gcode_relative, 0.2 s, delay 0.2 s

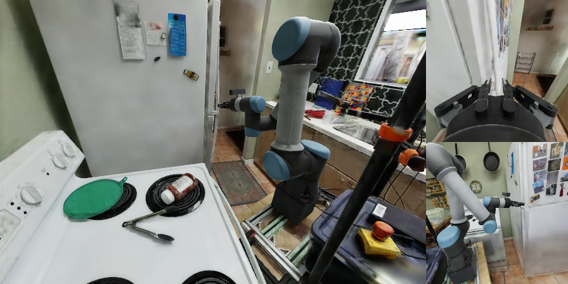R 538 59 272, 96 -3 -26, -3 -100 0, 27. Camera -249 696 539, 71 -53 -46, -57 -82 5

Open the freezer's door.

G91 G1 X6.7 Y-0.7 Z0.6
